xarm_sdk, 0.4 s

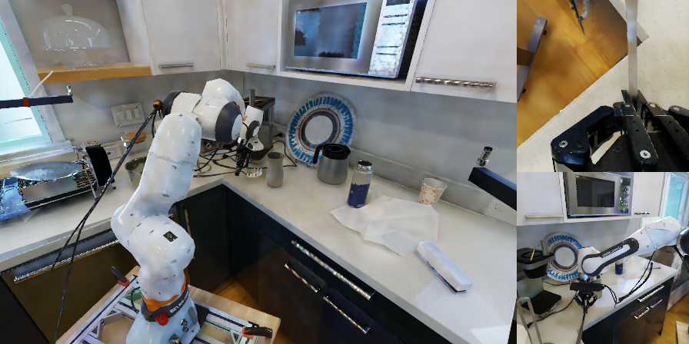R 647 87 48, -10 26 -96, 93 37 1, 10. Camera -317 -402 626, 82 32 -47, 36 -93 0
arm.set_servo_cartesian([647.3, 87.3, 48.2, 179.5, -16.3, 112.0])
arm.set_gripper_position(102)

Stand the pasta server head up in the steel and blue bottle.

arm.set_servo_cartesian([617.0, 94.7, 161.4, 176.0, -12.9, 124.4])
arm.set_gripper_position(2)
